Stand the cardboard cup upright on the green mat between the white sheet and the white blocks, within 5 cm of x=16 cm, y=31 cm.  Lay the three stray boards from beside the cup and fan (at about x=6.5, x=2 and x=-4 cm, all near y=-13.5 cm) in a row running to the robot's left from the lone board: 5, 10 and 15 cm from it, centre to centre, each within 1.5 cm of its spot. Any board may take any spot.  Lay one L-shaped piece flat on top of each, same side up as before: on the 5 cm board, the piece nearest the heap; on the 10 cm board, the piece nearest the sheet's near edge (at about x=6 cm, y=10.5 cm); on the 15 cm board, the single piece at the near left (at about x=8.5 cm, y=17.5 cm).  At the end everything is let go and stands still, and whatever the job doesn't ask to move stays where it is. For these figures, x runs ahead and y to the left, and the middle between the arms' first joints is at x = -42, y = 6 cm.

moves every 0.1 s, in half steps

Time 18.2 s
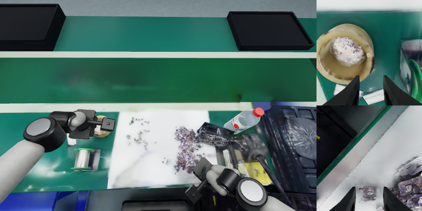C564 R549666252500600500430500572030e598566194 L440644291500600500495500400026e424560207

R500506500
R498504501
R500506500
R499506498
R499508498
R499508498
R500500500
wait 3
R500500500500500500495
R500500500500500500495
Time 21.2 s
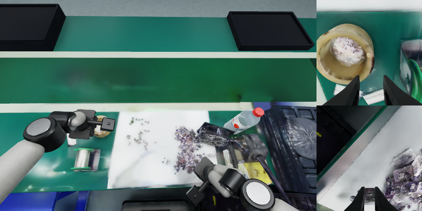C564 R549661252500600500430500572011e599562193 L440644291500600500495500400026e424560207

R501496502
R500496500
R500496500
R500496500
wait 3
R481490504
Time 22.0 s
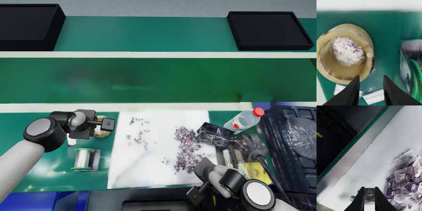C564 R549660251500600499431500572011e599562193 L440644291500600500495500400026e424560207

R461480507
R439474513501502502500
R421476515501506502500
R427482514501506502500
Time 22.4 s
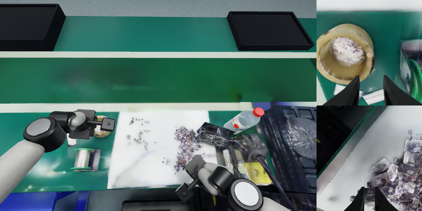C564 R541657253501600499434501575011e597563196 L440644291500600500495500400026e424560207

R424488513501510502500
R424494513501516502500
R416496512501518502500
R415498510499518503500
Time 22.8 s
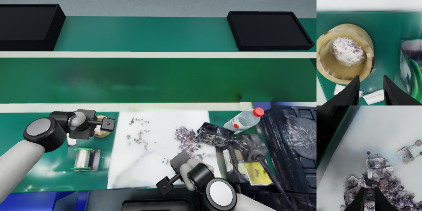C564 R525654256501600500444500583011e589569203 L440644291500600500495500400026e424560207

R415502510499518503500
R419504509498518501500
R420502511500518500500
R417500513501518502500
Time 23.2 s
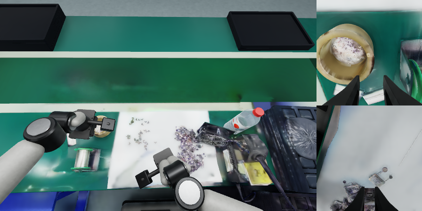C564 R512654258500600499455501589011e580575210 L440644291500600500495500400026e424560207

R417502511501518502500
R419502509501520502500
R419500512501520502500
R417500511501518502500
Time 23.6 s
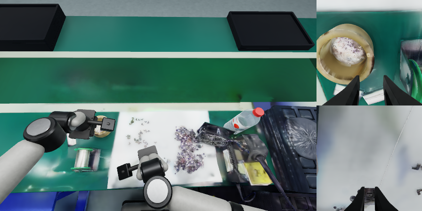C564 R496655261500600500471501596011e565580216 L440644291500600500495500400026e424560207

R417500511500518500500
R416500512500518500500
R419498509501518502500
R445496504502510503500
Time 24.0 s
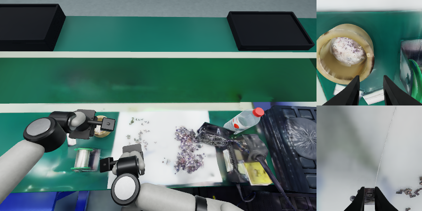C564 R481655262501600499483501599011e550583219 L440644291500600500495500400026e424560207

R462512504501506502500
R472528509500508500500
R476532507500508500500
R469520504504506502500
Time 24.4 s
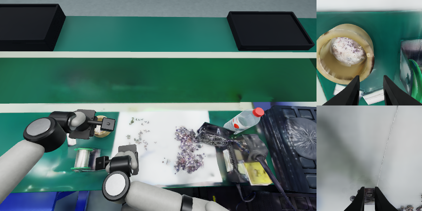C564 R477660263501600498488502599011e543586219 L440644291500600500495500400026e424560207

R476510507504504502500
R487510506
R496512508
R497514507
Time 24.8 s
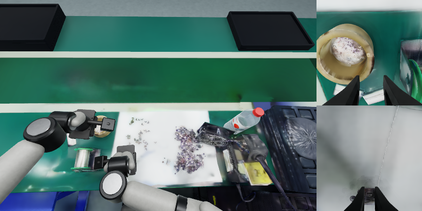C564 R475663263501600498490502599011e541588218 L440644291500600500495500400026e424560207

R495512506
R493510507
R495510506
R495510506
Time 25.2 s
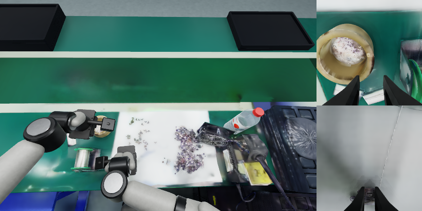C564 R475665263501600498490502599011e540589217 L440644291500600500495500400026e424560207

R495508506
R495502506
R495498506
R496498508
R495498506
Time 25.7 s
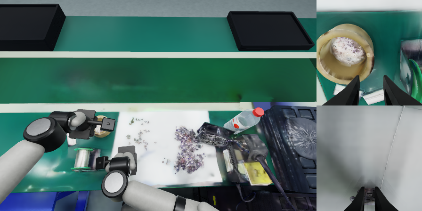C564 R475666263501600498490502599011e540590217 L440644291500600500495500400026e424560207

R495498506
R495498503
R498500504
hold
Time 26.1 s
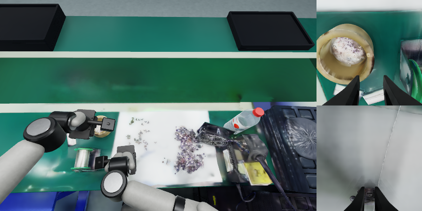C564 R475666264500600499490501599011e540590217 L440644291500600500495500400026e424560207

hold
hold
hold
R500500500500500500516
R500500500500500500516
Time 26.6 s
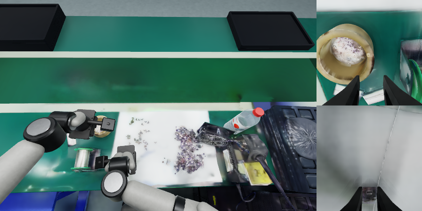C564 R475666264500600499490501599020e540590217 L440644291500600500495500400026e424560207

R500500500500500500510
hold
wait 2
R500476500
R500452500
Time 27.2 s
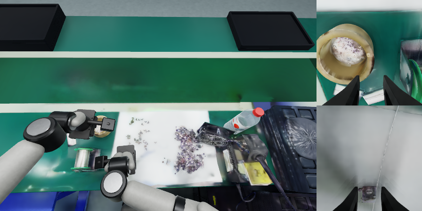C564 R475665264500600499490501599025e540590217 L440644291500600500495500400026e424560207

R514438503502494499500
R532442505502490496500
R559472505503478491507
R571488507505468489507
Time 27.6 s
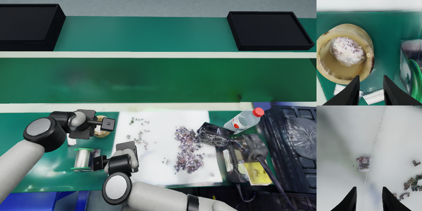C564 R479654265501600504477496597029e548582219 L440644291500600500495500400026e424560207

R581498505507464488505
R585500507508466490500
R586500512508464490500
R585500514508464490500
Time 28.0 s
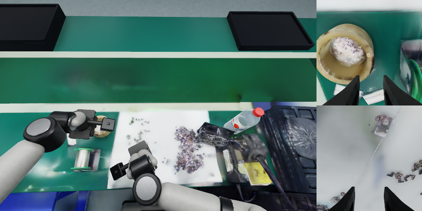C564 R493654266505599509451494587032e563576218 L440644291500600500495500400026e424560207

R582498514510466490500
R581496512510466490500
R580496511509464489500
R582496514509464489500
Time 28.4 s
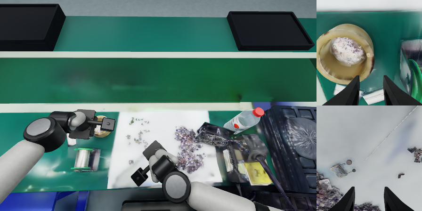C564 R508654269506598518429492570032e574569214 L440644291500600500495500400026e424560207

R581496512510464490500
R581496512510466490500
R580496511509466492500
R580494511509464492500
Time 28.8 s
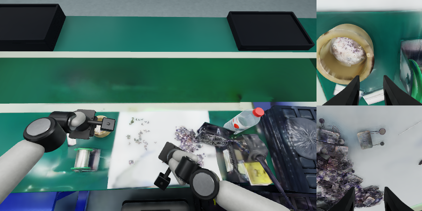C564 R521653271504596526412491547032e583562209 L440644291500600500495500400026e424560207

R583496511509464489500
R587498513509468489500
R584496513509468489500
R581496512510466490500
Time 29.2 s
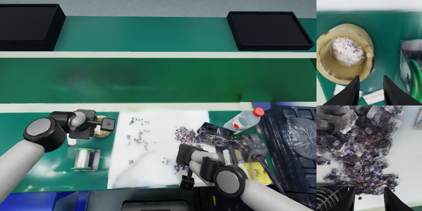C564 R536653274502594534403494522032e588557205 L440644291500600500495500400026e424560207

R580496511509466492500
R574498510508470490500
R553498507504482492500
R536506507502486496500
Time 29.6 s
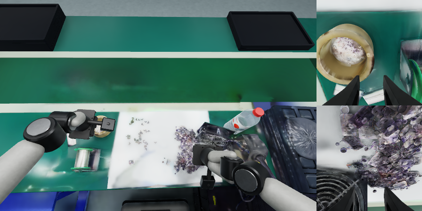C564 R547653276499592538400498502032e590554202 L440644291500600500495500400026e424560207

R532514507505486497500
R532516507504488495500
R516522499499494498500
R509522499
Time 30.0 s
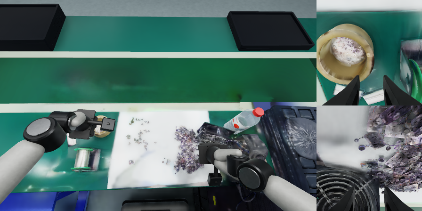C564 R553656278498591540400500496032e590555202 L440644291500600500495500400026e424560207

R499520498
R496514501
R501512502
R501512502
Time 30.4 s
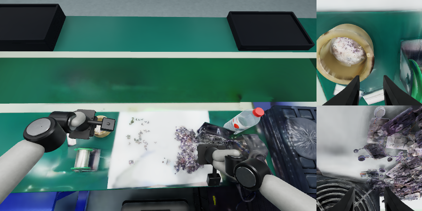C564 R552659277498592539400500495032e589557203 L440644291500600500495500400026e424560207

R499512503
R498510504
R498504504
hold
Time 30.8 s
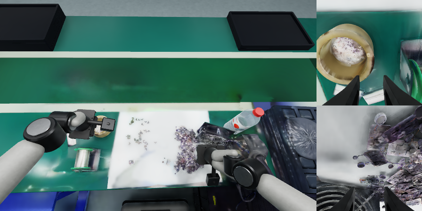C564 R552661277498592539400500495032e589558204 L440644291500600500495500400026e424560207

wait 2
R500504507
R501510509502496499500
R500514510
R497514507498494501500
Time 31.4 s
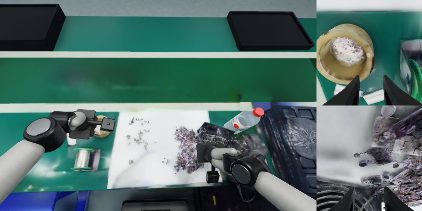C564 R553663280498592540400500493032e588559205 L440644291500600500495500400026e424560207

R497512507
R501512504
R499512503499496498500
R498510501
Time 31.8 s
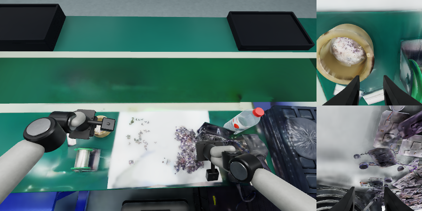C564 R553664281497592540400500491032e587561206 L440644291500600500495500400026e424560207

R497508499
R499508498
R501508497
R502506499
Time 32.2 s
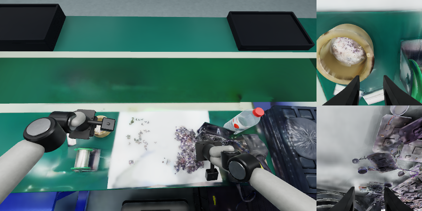C564 R552666281497592540400501491032e586562206 L440644291500600500495500400026e424560207

R499506498
R499506498
R499506496
R499506496
R499506496
R499506496
R499506496
R499506496
R499506496
R499506496
R499506496498500501495
R499506496498500501495
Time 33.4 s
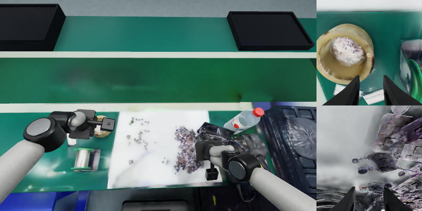C564 R552666281496592540400500490029e586562206 L440644291500600500495500400026e424560207

R499506496500500500492
R502506496499500498492
R505506497499500498492
R507506495499500498494
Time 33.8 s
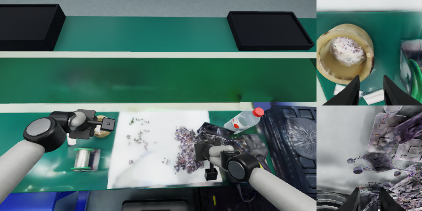C564 R551666281495592540401499490021e586562206 L440644291500600500495500400026e424560207

R507506495499502498495
R507506495499502498495
R505502494499502498506
R505498494
R506488491
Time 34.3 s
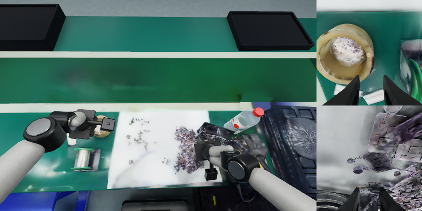C564 R551666281495592540401499490021e586562206 L440644291500600500495500400026e424560207

R505480489
R508468494
R510458500
R508470502
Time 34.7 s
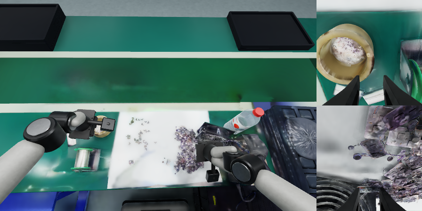C564 R551661280495591540400499490021e588559205 L440644291500600500495500400026e424560207

R506488498
R505500494
R505500494
R505500494
R504500495
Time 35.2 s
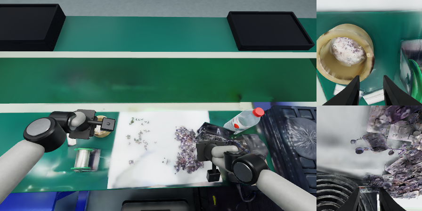C564 R552660281496591541400499490021e588558204 L440644291500600500495500400026e424560207

R505500497
hold
hold
hold
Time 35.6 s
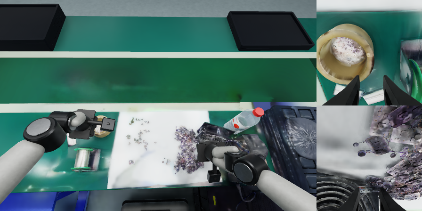C564 R552660280496592540400500491021e588558204 L440644291500600500495500400026e424560207

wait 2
R481490496
R463480492
R440474490
R433476490
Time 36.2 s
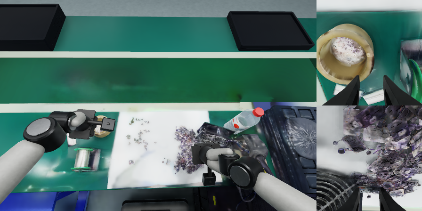C564 R545657277497592539400501491021e588556204 L440644291500600500495500400026e424560207

R438482491
R432488489
R429494488
R422496486
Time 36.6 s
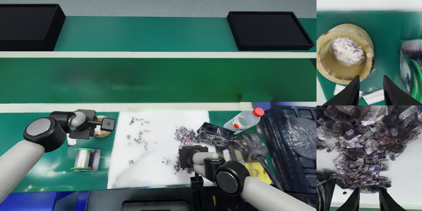C564 R535655275498592540400501492021e586556206 L440644291500600500495500400026e424560207

R419498485
R419500485
R421500484
R419502481
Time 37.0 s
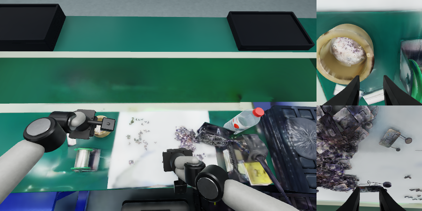C564 R519654272498591540400501491021e581559210 L440644291500600500495500400026e424560207

R418504479
R420504479
R419502478
R420502479
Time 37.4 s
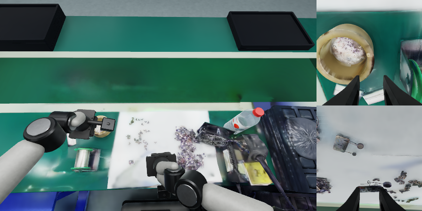C564 R505654268498591540400501491021e575562213 L440644291500600500495500400026e424560207

R419502481
R448502487
R461514493
R472526498
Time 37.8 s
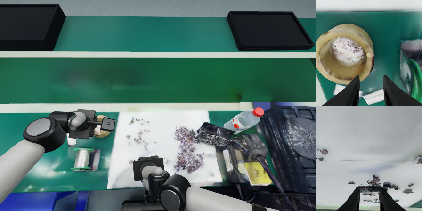C564 R495656265497592540400500491021e570566216 L440644291500600500495500400026e424560207

R467530494
R467524491
R480516499
R489516502
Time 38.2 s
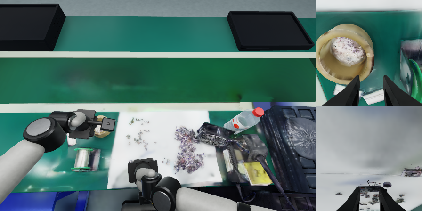C564 R490660264496592539400500490021e567570217 L440644291500600500495500400026e424560207

R495516503
R497516502
R494514502
R495512503
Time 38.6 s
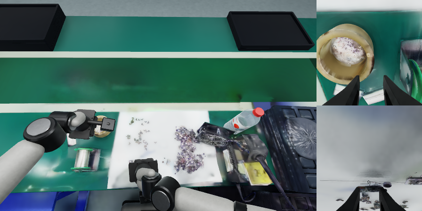C564 R491663264497592540400501491021e566572217 L440644291500600500495500400026e424560207

R492512503
R492512503
R491510501
R491506501
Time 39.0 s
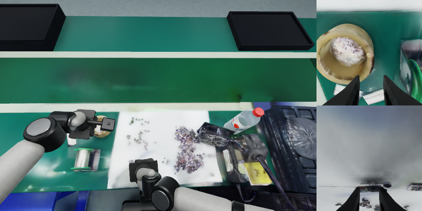C564 R491664264498592540400501491021e566573217 L440644291500600500495500400026e424560207

R491502501
R492502503
R492500503
R494500502
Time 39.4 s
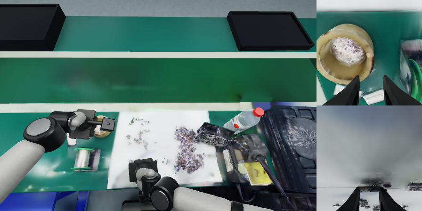C564 R490665264497592540400501491021e565573217 L440644291500600500495500400026e424560207

hold
hold
hold
hold
R500500500500500500514
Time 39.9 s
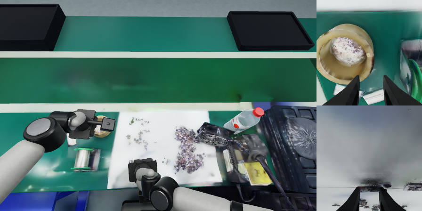C564 R490665264496592540400500491023e565573217 L440644291500600500495500400026e424560207

R500500500500500500511
R500500500500500500506
hold
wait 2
R500478500
